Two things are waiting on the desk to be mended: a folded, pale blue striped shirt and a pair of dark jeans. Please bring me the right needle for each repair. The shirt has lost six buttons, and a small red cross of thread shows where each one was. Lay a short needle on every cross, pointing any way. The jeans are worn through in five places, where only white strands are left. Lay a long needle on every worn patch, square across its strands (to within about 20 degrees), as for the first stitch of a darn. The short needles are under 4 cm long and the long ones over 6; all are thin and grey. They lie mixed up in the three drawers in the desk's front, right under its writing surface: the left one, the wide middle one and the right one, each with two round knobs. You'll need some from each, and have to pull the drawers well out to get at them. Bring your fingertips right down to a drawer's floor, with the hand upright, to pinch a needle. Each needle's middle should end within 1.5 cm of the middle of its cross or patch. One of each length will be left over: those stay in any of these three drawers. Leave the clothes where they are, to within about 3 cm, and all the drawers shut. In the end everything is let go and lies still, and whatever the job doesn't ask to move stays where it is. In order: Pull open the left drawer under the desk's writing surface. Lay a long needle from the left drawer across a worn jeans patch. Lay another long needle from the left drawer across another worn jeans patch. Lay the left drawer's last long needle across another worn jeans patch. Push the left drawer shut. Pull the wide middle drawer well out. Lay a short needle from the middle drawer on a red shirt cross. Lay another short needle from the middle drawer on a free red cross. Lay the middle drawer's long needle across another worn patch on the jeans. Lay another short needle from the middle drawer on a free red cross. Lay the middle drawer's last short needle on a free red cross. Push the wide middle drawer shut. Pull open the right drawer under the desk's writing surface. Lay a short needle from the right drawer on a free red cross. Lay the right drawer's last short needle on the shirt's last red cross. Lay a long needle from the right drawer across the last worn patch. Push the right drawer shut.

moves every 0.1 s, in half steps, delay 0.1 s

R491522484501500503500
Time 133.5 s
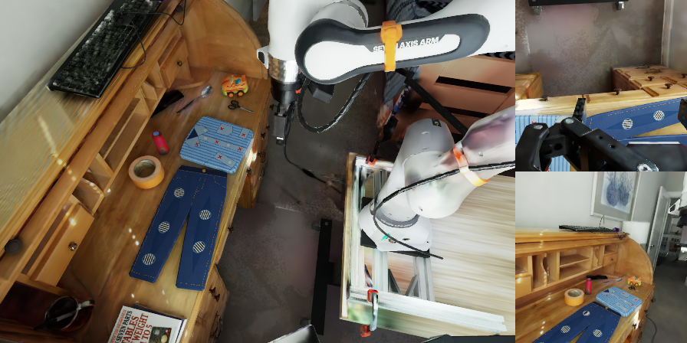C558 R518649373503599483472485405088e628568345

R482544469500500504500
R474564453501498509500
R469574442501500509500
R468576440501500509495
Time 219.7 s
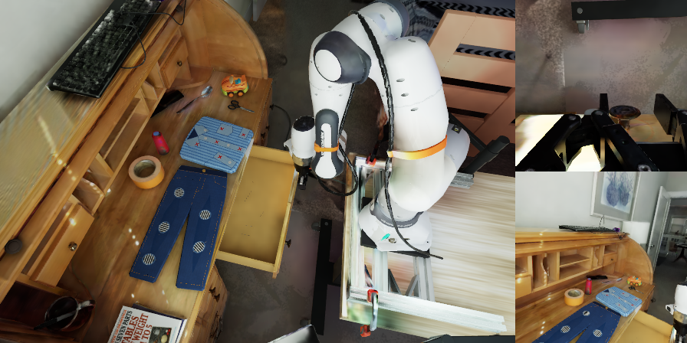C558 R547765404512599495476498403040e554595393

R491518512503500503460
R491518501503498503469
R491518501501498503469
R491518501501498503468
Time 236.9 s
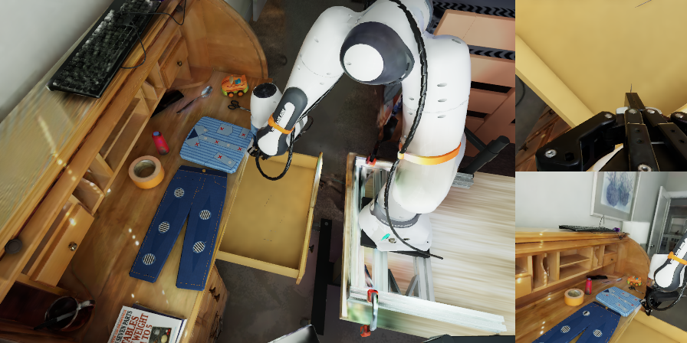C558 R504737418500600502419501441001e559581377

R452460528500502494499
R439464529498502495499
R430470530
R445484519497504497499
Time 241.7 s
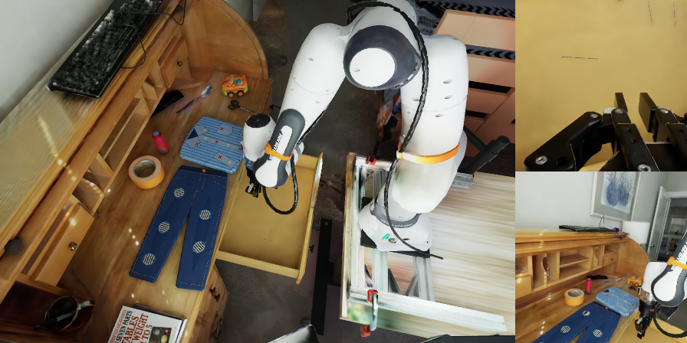C558 R500745377499599487461488409021e555583374

R532560431507472505500
R532558431506472507500
R530558430506472507500
R530558430506472507500
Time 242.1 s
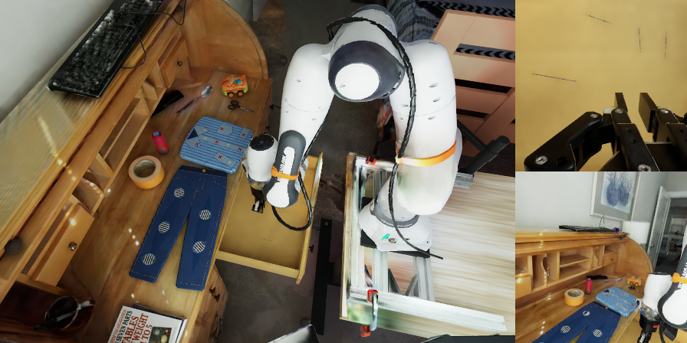C558 R504753368500599489472489405021e548587371

R534562441509476504505
R536562454512482503505
R532552470512486503500
R526546484511494504500
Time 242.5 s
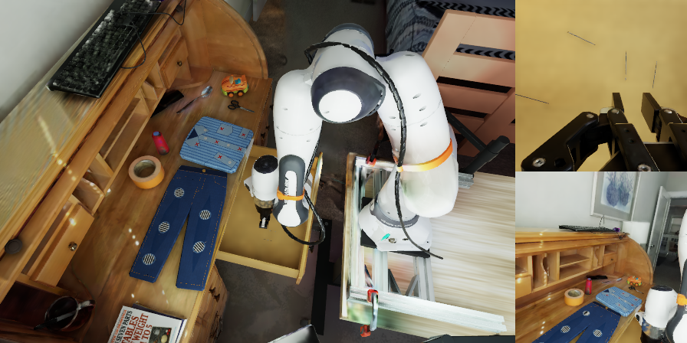C558 R509763358503600493485493401026e539594364

R517540494510500506500
R513536501510502506500
R510532502509504506500
R504528500507504505500
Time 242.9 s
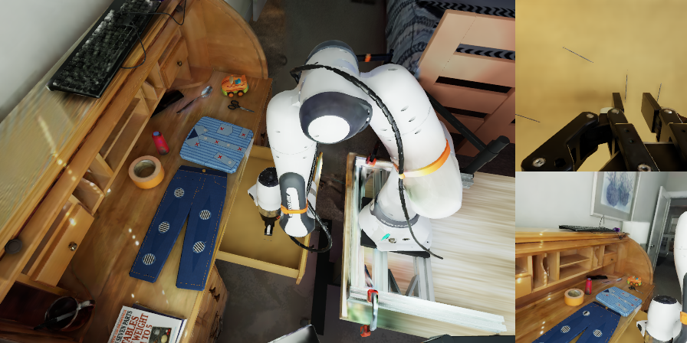C558 R513769357503600497487497401026e534599359

R503522499507504505500
R498520499504504506500
R496518500504504506500
R496516500504504506500
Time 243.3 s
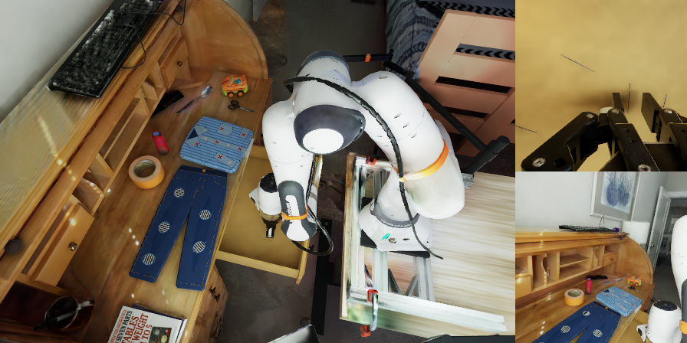C558 R513772356503600498487499401026e531603357

R495514502502504505500
R496510500501504507500
R496508500501506507500
R496504500501506507500
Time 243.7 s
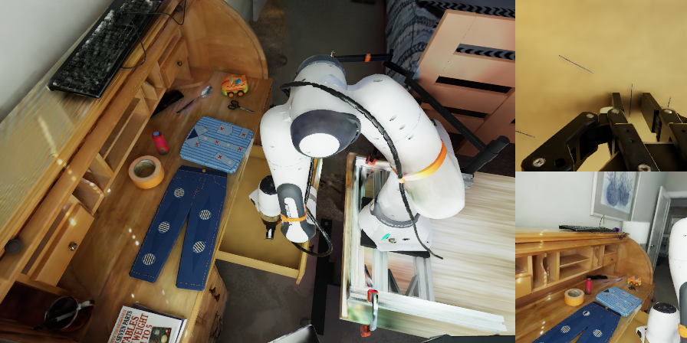C558 R513773357503600499487499401026e530604356

R496504500502504505500
R497504501502504505500
R497504501502504505500
R498504499500504504500
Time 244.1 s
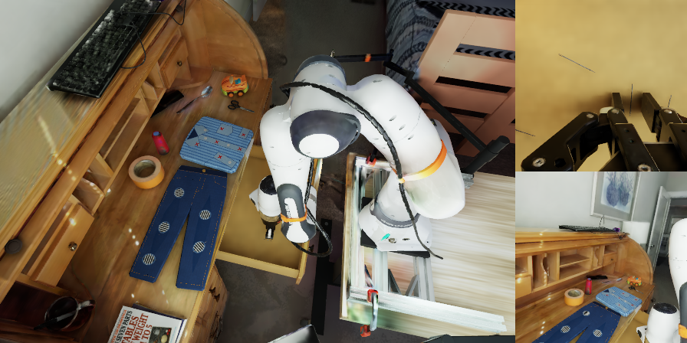C558 R513773357502600499486500401026e530605356

R501504498
R503504499
R505504498
R505504498
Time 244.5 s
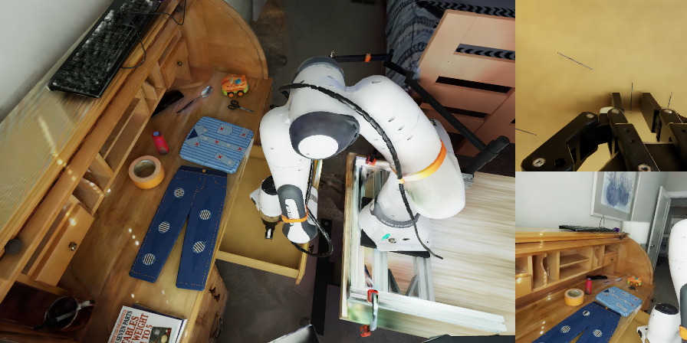C558 R512773357501600500485500401026e530605356

R505504498
R505504498
R505504498
R505504498
R505504498500498500474
R505502498500498500474
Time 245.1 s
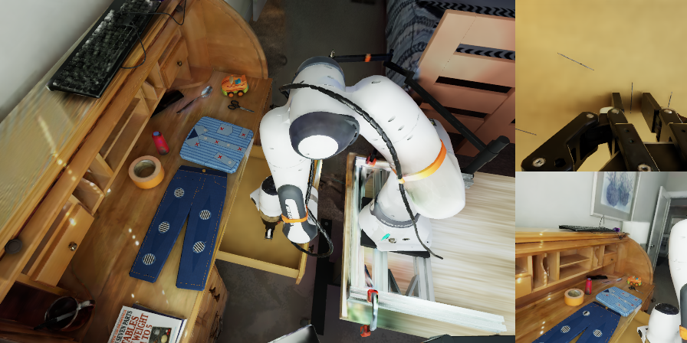C558 R512773357500600500485500401022e530605356

R505502498500500500478
R508500501501500498487
R507498505
R507498505
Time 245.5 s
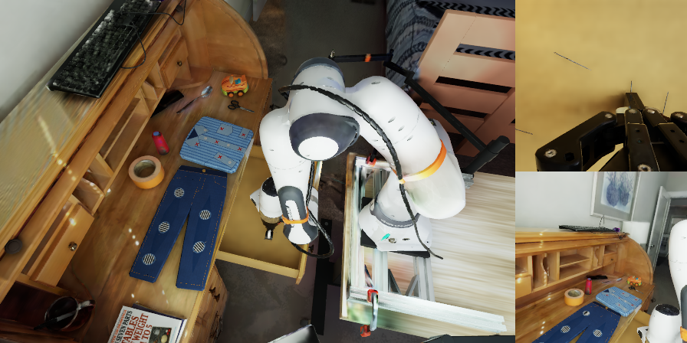C558 R512773356500600500485500401001e530605355

R507484505
R507468505
R507436505
R507404505
R506374500
R510354497
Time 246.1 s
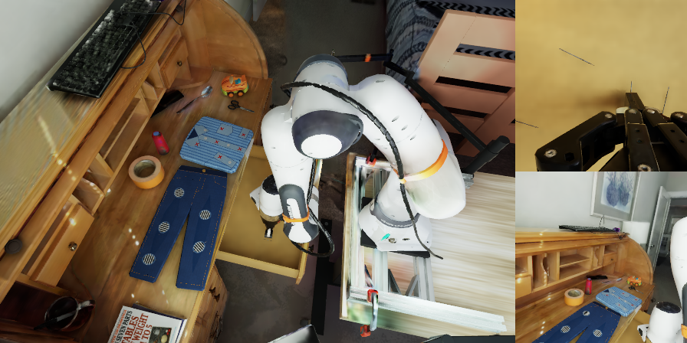C558 R511769357499600500485500401001e534600355

R514344497
R519342497
R523378496
R526414495
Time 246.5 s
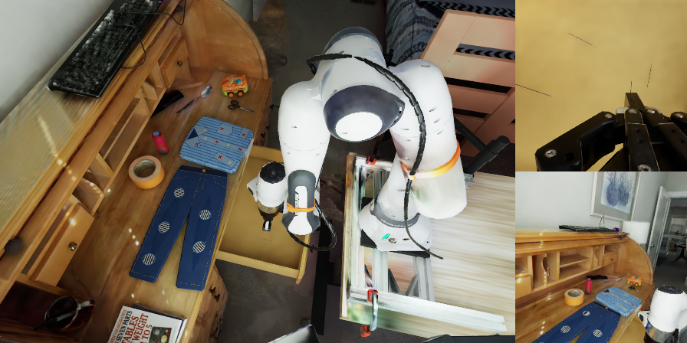C558 R509752357499600501485500401001e544586353

R527446496
R527468496
R525476497
R516478498
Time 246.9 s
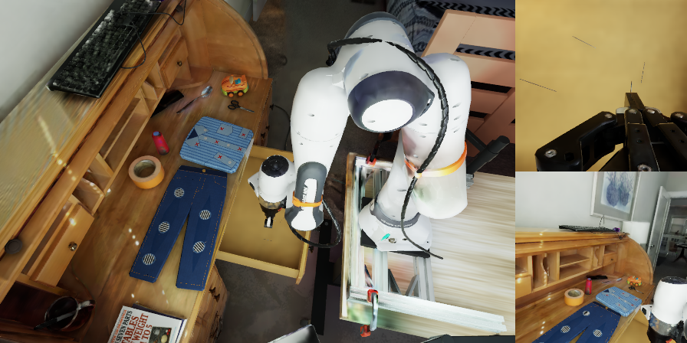C558 R512747357500600500485500401001e551580352

R504480500
R500486500
R497492501
hold
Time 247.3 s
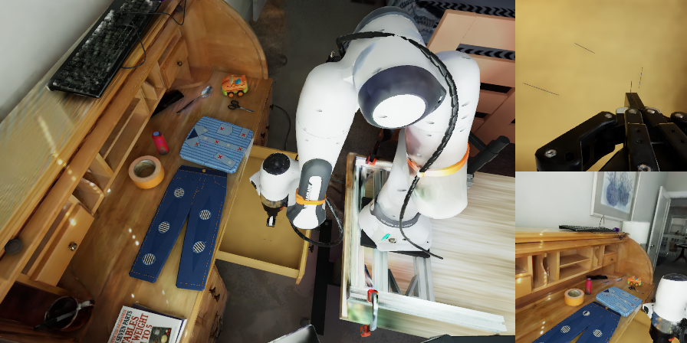C558 R513745357501600500485500401001e554578352

hold
R500506500
R500506500
R497506501
R497506501
R497506501
R497506501
R497506501
R497506501
R497504501
R496504500
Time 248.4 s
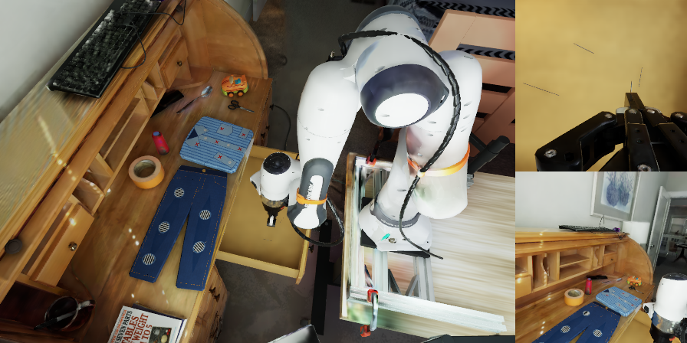C558 R513745357501600500485500401001e554578352

R495502502
R493502501
R496500500
hold
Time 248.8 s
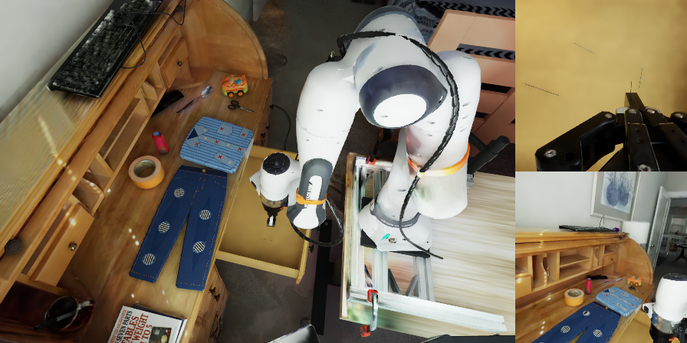C558 R513745357501600500485500401001e554578352

hold
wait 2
R480482522
R463464543
R449448564
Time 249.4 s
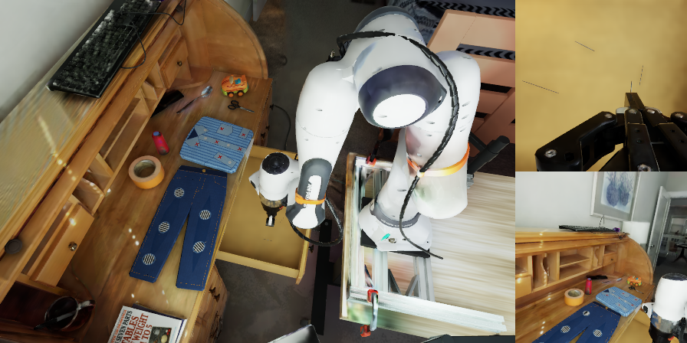C558 R511744358500600500485500401001e554578353

R444434577
R444424581501498496499
R447422578
R450428572
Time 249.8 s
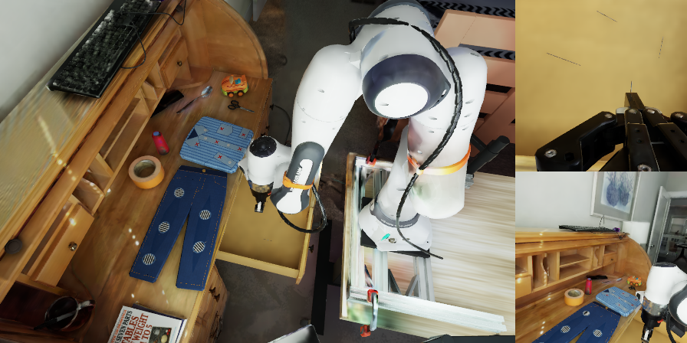C558 R501737370500600502484502401001e558576356

R451436569
R467454549
R467464549
R464472552
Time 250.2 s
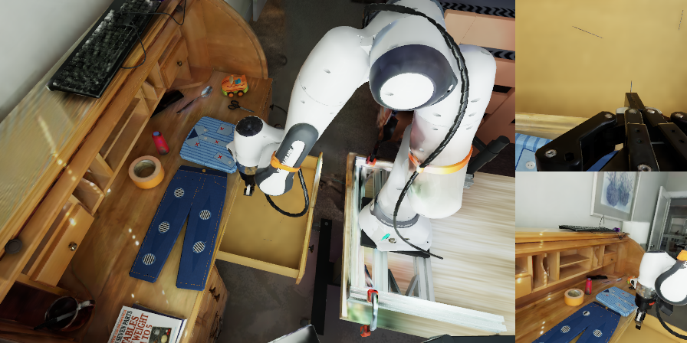C558 R494731378499600502484502401001e561575358

R454478561
R447486569
R443498572
R441508571495498496499
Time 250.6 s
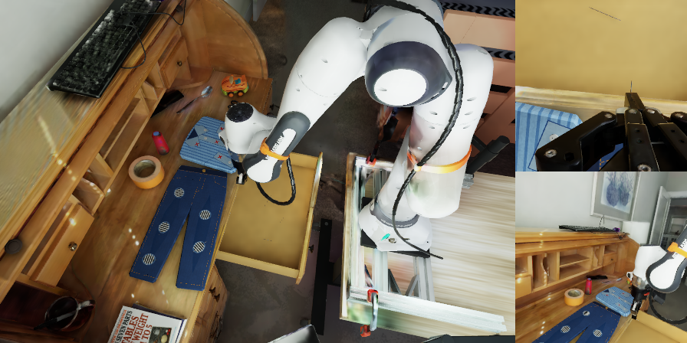C558 R486727389499600503485503401001e559576361

R440514571495498496499
R437514567493498495499
R435514567493500497499
R432512563493500497499
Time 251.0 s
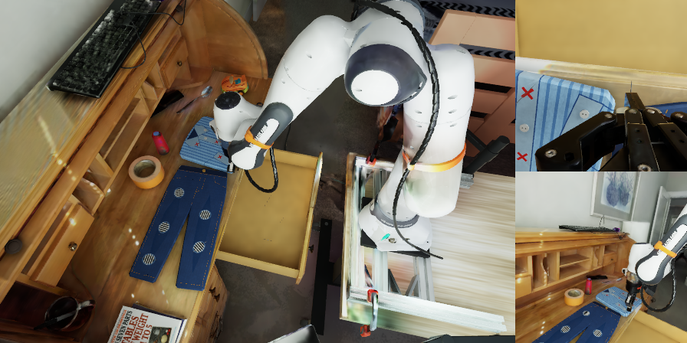C558 R478728401500600504485504401001e554581365

R432512563492500499499
R431510561492498499499
R448508539492498499499
R450508534492498499499
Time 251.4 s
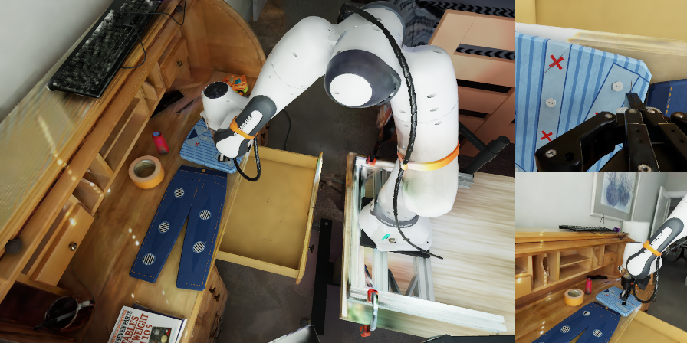C558 R470729412500600504485504401001e548586370

R455508527490500498499
R455506525490500498499
R463504517490500498499
R471512508491498501499
